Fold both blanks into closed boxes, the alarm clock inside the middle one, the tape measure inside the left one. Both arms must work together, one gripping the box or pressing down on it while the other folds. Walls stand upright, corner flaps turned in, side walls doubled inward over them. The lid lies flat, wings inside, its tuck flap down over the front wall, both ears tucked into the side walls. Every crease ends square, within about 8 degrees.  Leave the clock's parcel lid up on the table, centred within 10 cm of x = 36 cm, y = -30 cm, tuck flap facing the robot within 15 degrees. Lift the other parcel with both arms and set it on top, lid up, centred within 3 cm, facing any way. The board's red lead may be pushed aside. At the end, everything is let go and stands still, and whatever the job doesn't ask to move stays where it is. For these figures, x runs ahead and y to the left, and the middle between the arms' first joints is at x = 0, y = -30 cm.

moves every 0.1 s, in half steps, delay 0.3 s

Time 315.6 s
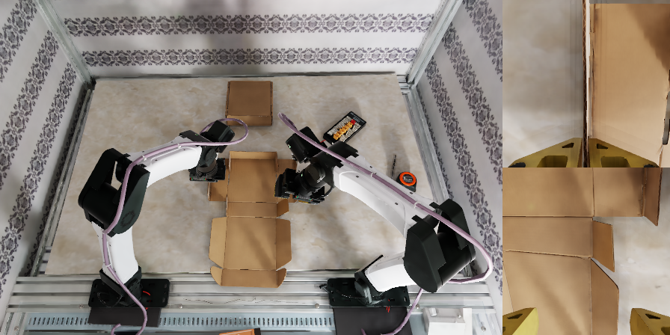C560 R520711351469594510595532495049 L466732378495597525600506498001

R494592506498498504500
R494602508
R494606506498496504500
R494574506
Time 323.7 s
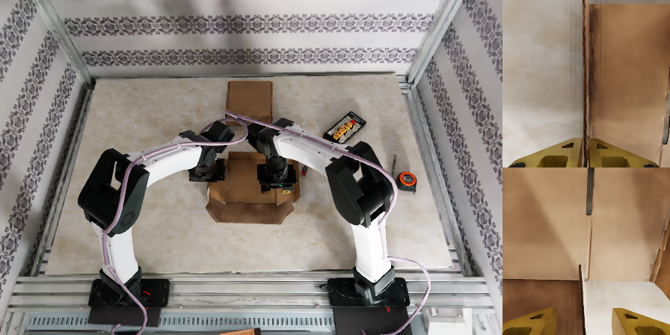C560 R513729363503599490600497504029 L466732378494597524600506498001

R497474494 L503498506
R496446498496500503500 L503498506
R496426503 L503498506
R498418504 L503498506
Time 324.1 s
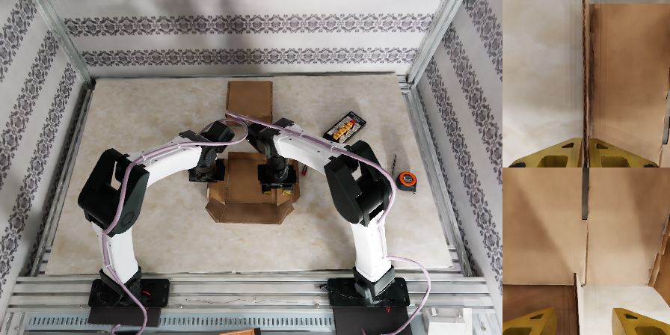C560 R513730363503599488600497503029 L465732378494597524600506498001

R503418499 L502498505
R507418495 L503498504
R507440490 L501500503
R510464485
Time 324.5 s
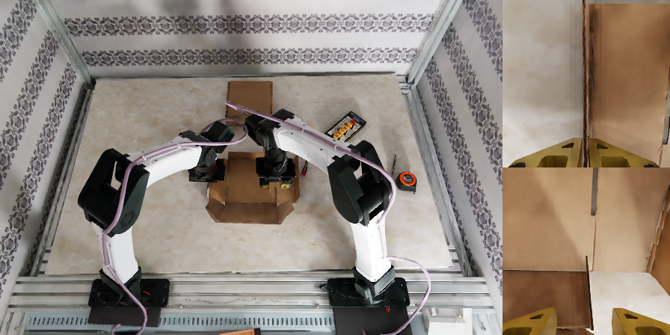C560 R512722365502599488600499502029 L465732378494597524600506498001

R509480482495498497500
R508482486
R506482489
R505482491
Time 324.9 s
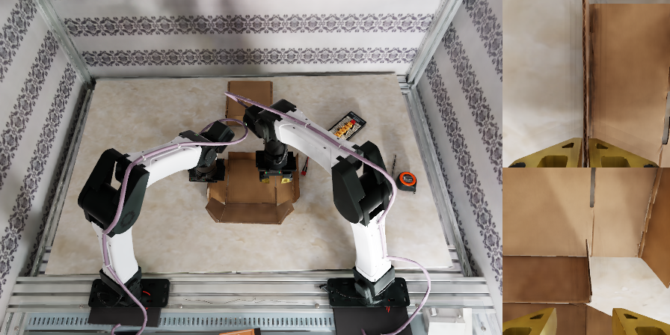C560 R512716365502599488600498502029 L465732378494597524600506498001

R503482490
R502482492
R501482494
R499484497
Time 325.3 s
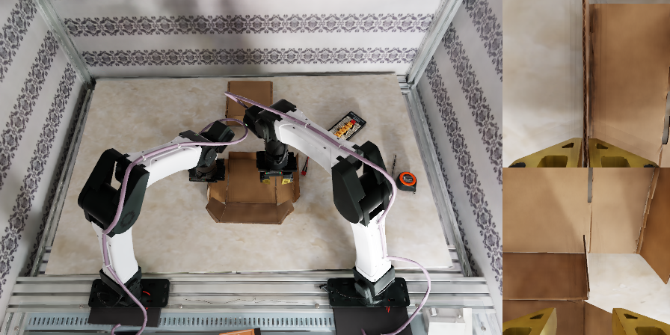C560 R512716364503599487600497502029 L466732378495597525600506498001

R497486501
R497488501
R497488501
R497490501
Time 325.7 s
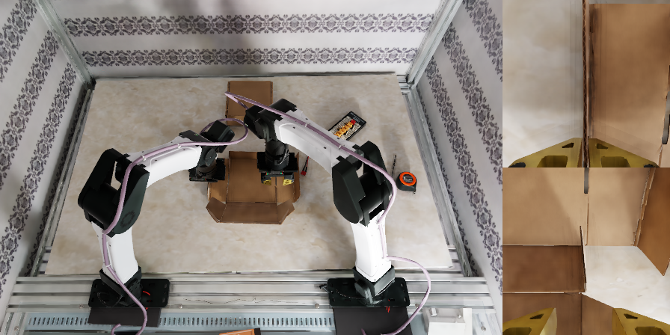C560 R513716363504599485600496502029 L466732378495597525600506498001

R497490501
R497492501
hold
hold
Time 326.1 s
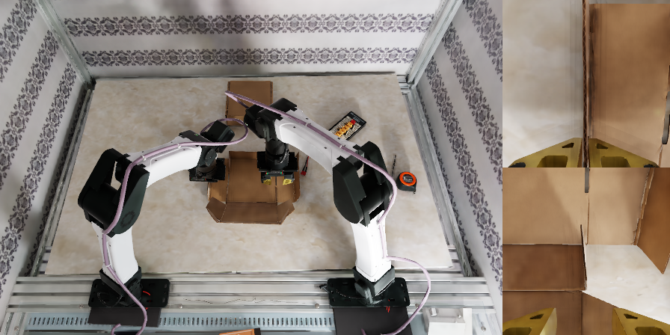C560 R513715363503599486600497502029 L466732378495597525600506498001

hold
hold
R506492489502512510520
R510482478501526519520
R516472466503538529511
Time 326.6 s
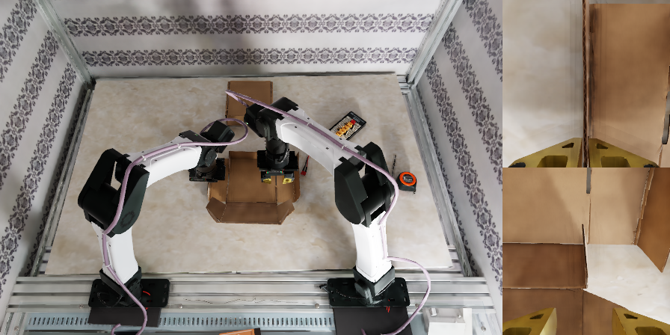C560 R513714363503599486600498502029 L466732378495597525600506498001

R518468471504548534500
R516472474503554536500
R512474477503554538500
R512474477503552538500
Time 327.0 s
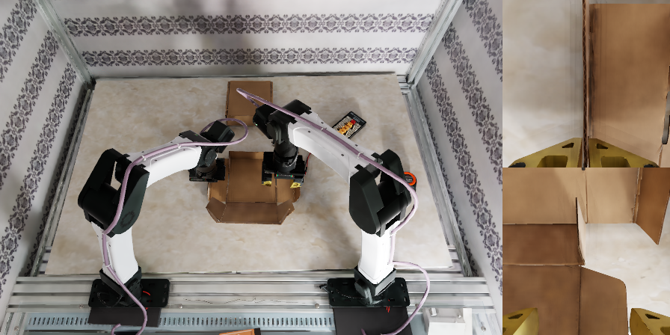C560 R516708357491599488599508491049 L466732378495597525600506498001

R512472477503552538500
R513472480502550535500
R512474482500546534500
R502490496499532522500
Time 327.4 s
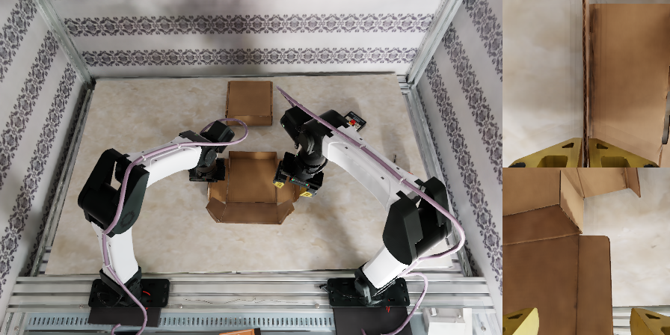C560 R522701351472596494592525469049 L466732378495597525600506498001

R493504510498516512500
R486514518499508506500
R488518518498506504500
R488518518498506504500
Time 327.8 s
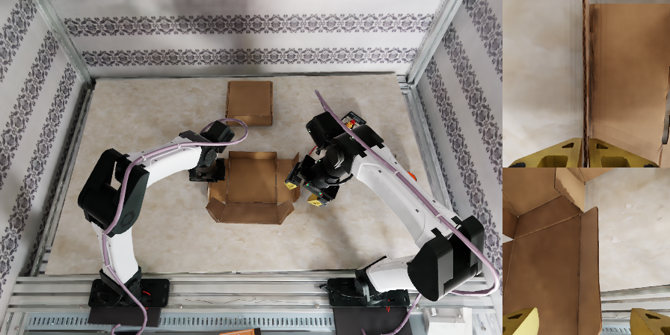C560 R525695346460592501582536455049 L466732378495597525600506498001

R488518518498506504500
R488518518498506504500
R492518516496506503500
R494516511
R498510508
